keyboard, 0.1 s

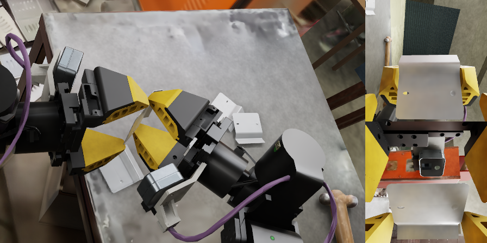R 182 511 271, -83 13 54, -6 -99 15, 59. L 154 511 259, 97 -1 23, -5 -99 15, 91. Camera 714, 37 82 44, 91 -41 0

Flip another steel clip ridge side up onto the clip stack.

R> x6 L> x3
